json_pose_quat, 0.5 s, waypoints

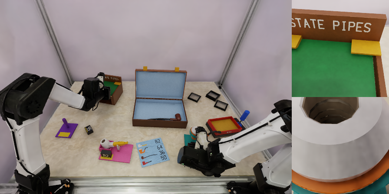R 189 -215 23, 79 -12 -61, -14 -99 1, 44. L 510 256 115, 92 -12 -38, -13 -99 0, 43. Camera -172 28 638, 76 -1 -65, -1 -100 1
{"right": {"position": [0.189, -0.215, 0.023], "rotation": [0.034, 0.894, -0.062, 0.442], "gripper": 0.044}, "left": {"position": [0.510, 0.256, 0.115], "rotation": [0.038, 0.828, -0.053, 0.557], "gripper": 0.043}}

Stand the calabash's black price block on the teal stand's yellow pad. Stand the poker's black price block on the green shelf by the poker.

{"right": {"position": [0.188, -0.214, 0.022], "rotation": [0.034, 0.895, -0.062, 0.440], "gripper": 0.060}, "left": {"position": [0.509, 0.257, 0.113], "rotation": [0.029, 0.831, -0.041, 0.554], "gripper": 0.000}}
